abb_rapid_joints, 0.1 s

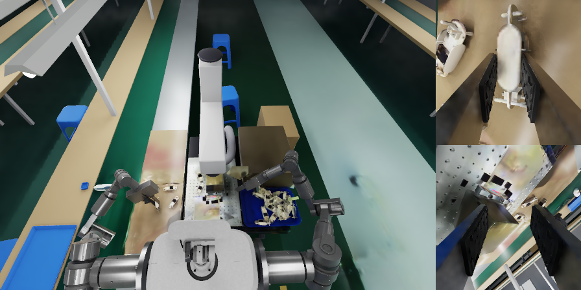R joints 154 -60 -118 -97 93 102 -159, 419 -181 212, 3 66 -75, -60 61 52, 37. L joints -113 -66 120 -108 -58 102 122, 435 324 12, -11 -41 -90, -25 89 -38, 19. Camera -119 -42 1262, 63 -2 -78, -3 -100 0
T_ROB_R: MoveAbsJ [154.0,-59.6,-118.4,-96.9,93.2,102.4,-158.7], vmax, fine, tool0;
T_ROB_R: g_MoveTo 37.2;
T_ROB_L: MoveAbsJ [-112.9,-66.3,120.0,-107.5,-58.2,102.0,122.2], vmax, fine, tool0;
T_ROB_L: g_MoveTo 19.1;

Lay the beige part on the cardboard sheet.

T_ROB_R: g_MoveTo 37.5;
T_ROB_L: MoveAbsJ [-112.7,-66.3,120.2,-107.7,-57.8,101.9,122.2], vmax, fine, tool0;
T_ROB_L: g_MoveTo 15.8;
